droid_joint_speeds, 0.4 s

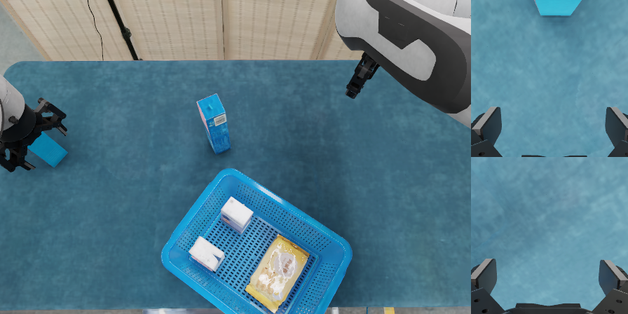R joints -7 10 4 -107 -1 117 -102, 603 -287 276, 0 0 -100, 81 -59 0, 85. L joints 39 -4 -25 -136 -1 132 -88, 480 370 210, 1 2 -100, 84 -54 -1, 85. Camera 199 -22 824, 39 -1 -92, -1 -100 0

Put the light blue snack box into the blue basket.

[0.00, 0.00, 0.00, 0.00, 0.00, 0.00, 0.00, 0.00, 0.07, 0.32, 0.09, 0.40, 0.15, -0.09, 0.07, 0.00]
